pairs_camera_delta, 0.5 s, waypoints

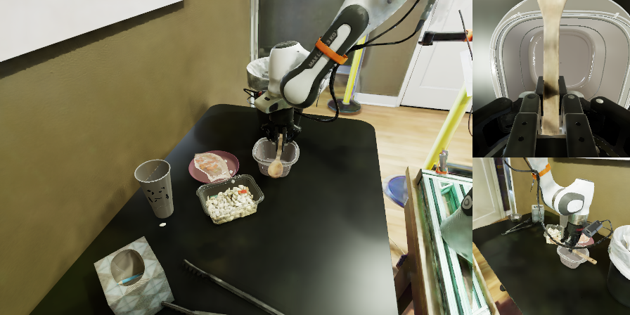R 153 -35 950, 6 79 61, -97 -10 22, 16. Camera 654, -4 -79 -61

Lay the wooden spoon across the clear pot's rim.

position x=-12 y=+0 z=+7 rotation rx=-0.1 ry=-2.2 rz=+0.2 grip=-16
